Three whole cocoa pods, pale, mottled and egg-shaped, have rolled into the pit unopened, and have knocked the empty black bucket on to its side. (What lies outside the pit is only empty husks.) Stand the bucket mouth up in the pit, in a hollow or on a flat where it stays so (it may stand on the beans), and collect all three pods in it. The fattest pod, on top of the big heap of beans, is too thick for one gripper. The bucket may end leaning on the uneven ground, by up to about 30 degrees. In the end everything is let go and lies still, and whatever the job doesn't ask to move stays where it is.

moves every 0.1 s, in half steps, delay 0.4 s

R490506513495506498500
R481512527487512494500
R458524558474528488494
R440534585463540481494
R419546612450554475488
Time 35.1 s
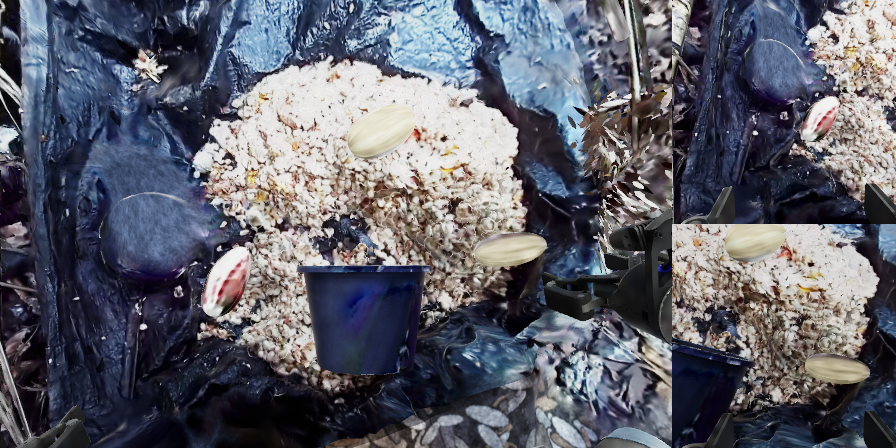C571 R579641283489590543596497529088 L415636236488588546596498530088

R403556632441564471488
R395562639435570469485
R390568641432574465488
R392574631431576464485
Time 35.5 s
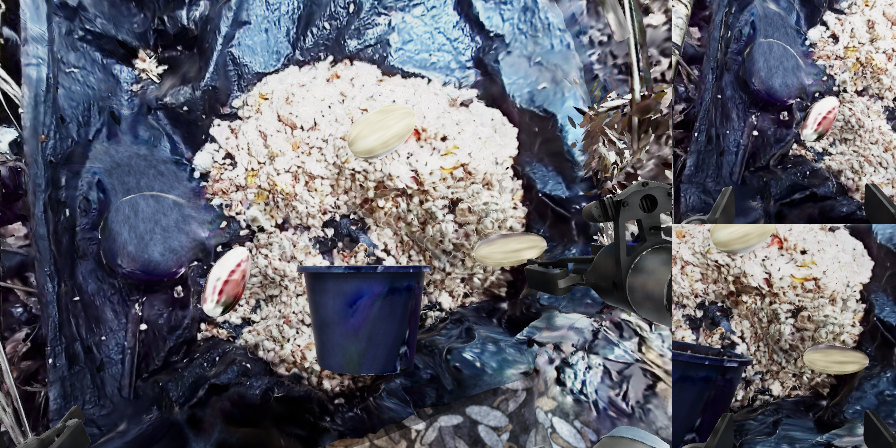C571 R574644291499594533598495517085 L415636236488588546596498530088

R396578620429576463488
R402584601429578463488
R405588584429578463491
R412592563429578463494
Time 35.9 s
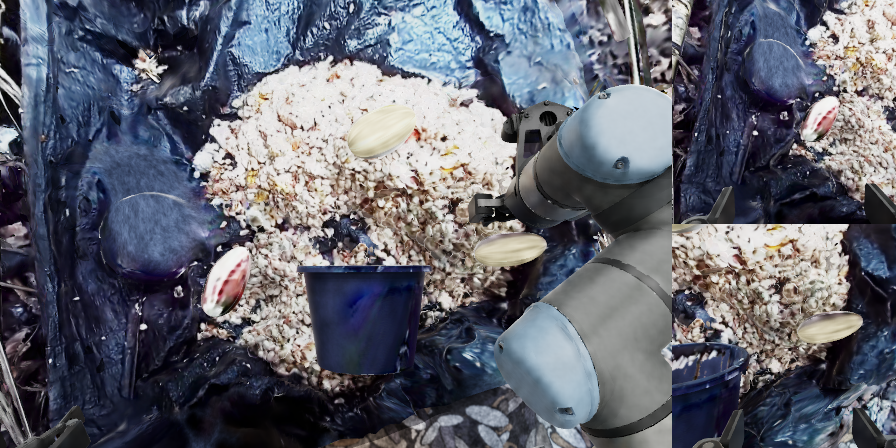C571 R562651307517598503598483491073 L415636236488588546596498530088

R416596545428578465500
R421600524428578465500
R426602508428578465500
R432606491428576465500
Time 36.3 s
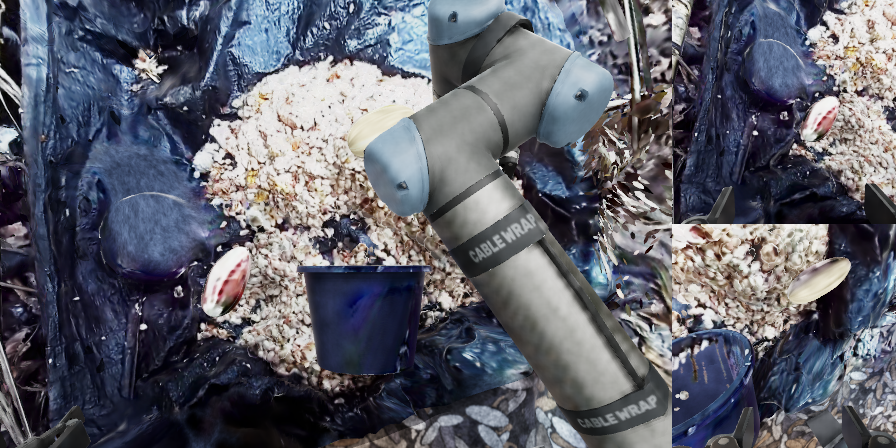C571 R549661319527591467588463469062 L415636236488588546596498530088

R435606479431576464500
R442602474434570466500
R445594471439566470500
R454582475448556474500
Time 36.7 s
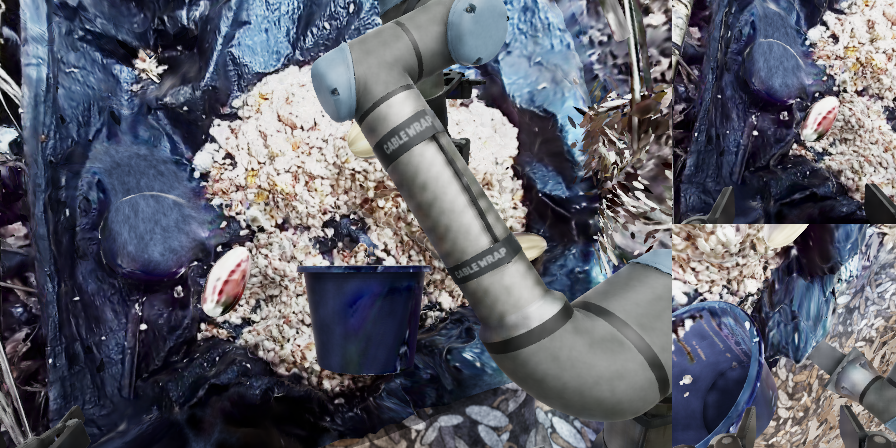C571 R540673322522572434569441458060 L415636236488588546596498530088

R460570477455548478500
R470554484466536483500
R477542487473528486500
R486528492482518492500
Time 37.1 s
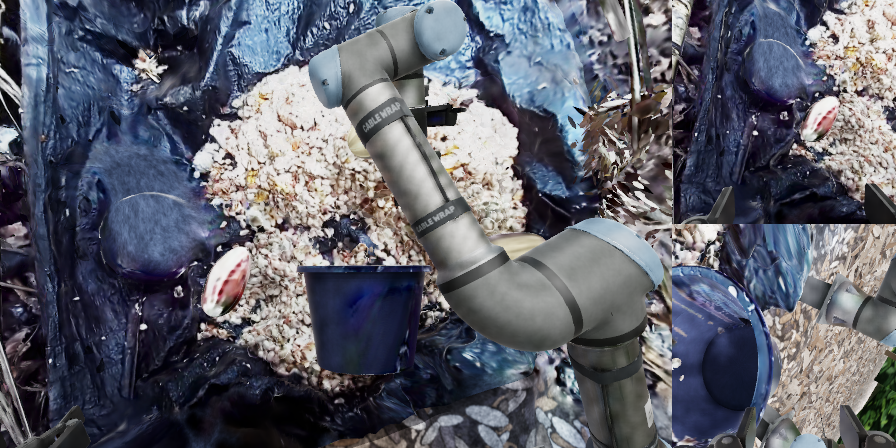C571 R533685319508549413547421460060 L415636236488588546596498530088

R491518496489510495500
R495510498493506497500
R498506499
hold
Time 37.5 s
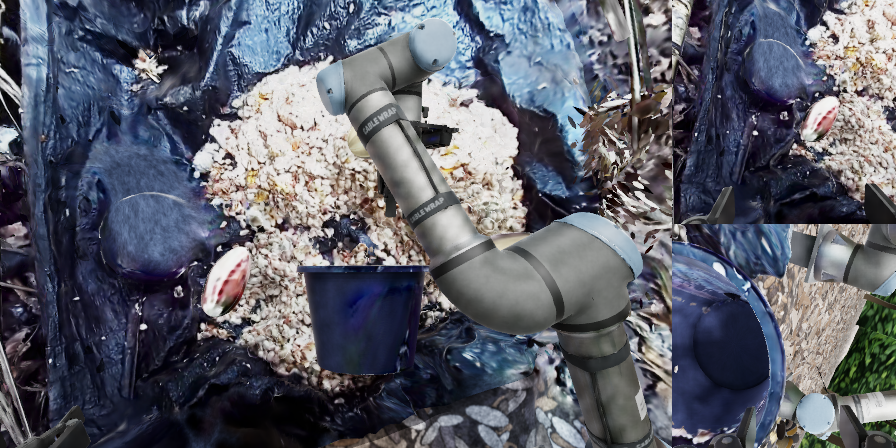C571 R529691317498536407536413465060 L415636236488588546596498530088

hold
hold
hold
hold
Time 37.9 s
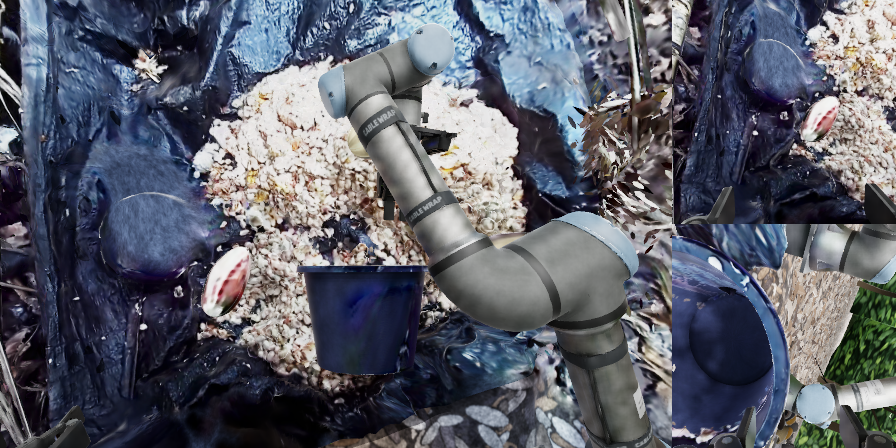C571 R529692316496534406534412467060 L415636236488588546596498530088

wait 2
R499510482
R499520464
R498538431
R495550404
R496554393
R497552389499500502500
R498546394
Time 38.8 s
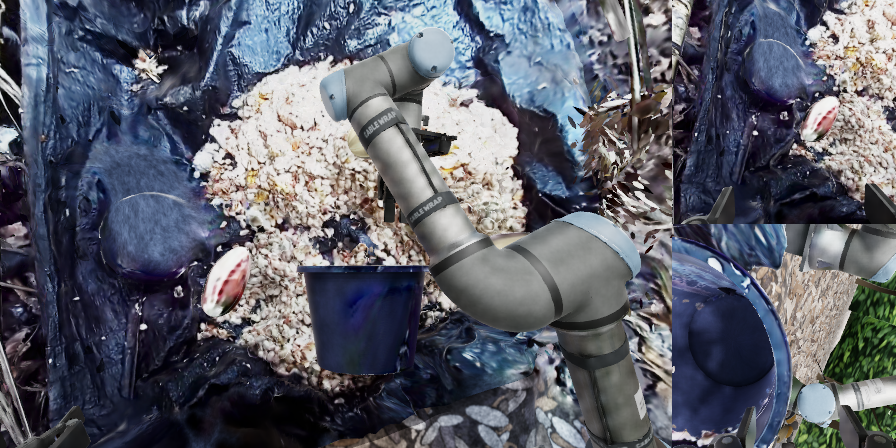C571 R529694314495533406534412467060 L415636236488588546596498530088

R497540400
R495534404
R495532408
R494526421500500500460
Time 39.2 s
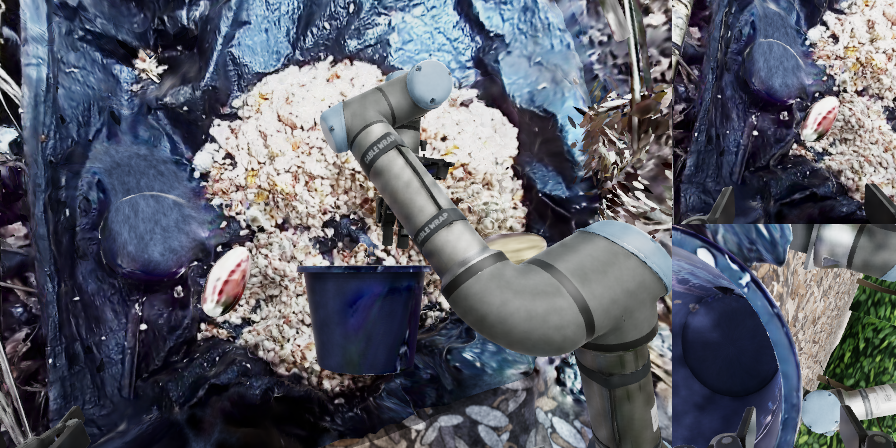C571 R528700302495533406534412467060 L415636236488588546596498530088

R496522432500500500460
R497514453500500500460
R498508471
R499502482500500500460
